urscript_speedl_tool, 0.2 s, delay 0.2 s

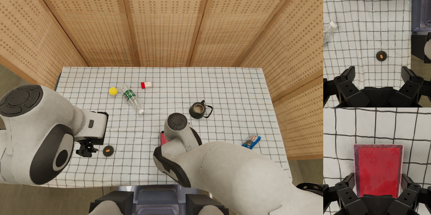R 57 824 148, 0 100 0, 2 0 -100, 80. L -236 559 106, 1 100 -1, -5 -1 -100, 85. Camera 862, 0 93 38, 100 0 0

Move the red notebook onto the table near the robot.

speedl(in_tool([0.001, -0.001, 0.037, 0.00, 0.00, 0.00]), a=5) # right
rq_move(51) # right
speedl(in_tool([0.000, 0.000, 0.000, 0.00, 0.00, 0.00]), a=5) # left
rq_move(0) # left
